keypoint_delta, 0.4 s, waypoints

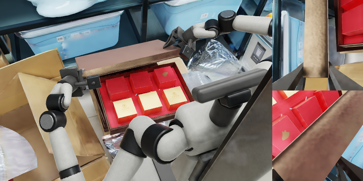R 140 889 776, -65 76 -2, -74 -63 22, 56. L -195 847 623, 30 52 80, 16 80 -58, 30. Camera 1082, 0 84 55, 100 0 0

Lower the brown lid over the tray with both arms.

R596583380444451571511492539 L590600385484421554499463508
